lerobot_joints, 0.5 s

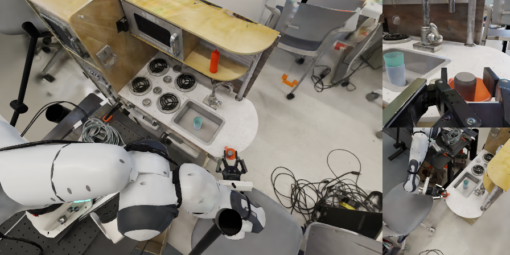R joints -48 89 -19 -67 102 79 27, 507 -377 56, 83 56 -5, 56 -83 0, 50. Camera 224 -361 888, 30 23 -92, 60 -80 0
{"j1.pos": -48.0, "j2.pos": 89.2, "j3.pos": -18.9, "j4.pos": -67.2, "j5.pos": 102.4, "j6.pos": 79.1, "j7.pos": 26.7, "grip.pos": 57}

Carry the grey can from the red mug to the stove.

{"j1.pos": -48.0, "j2.pos": 89.2, "j3.pos": -18.9, "j4.pos": -67.2, "j5.pos": 102.4, "j6.pos": 79.1, "j7.pos": 26.7, "grip.pos": 1}
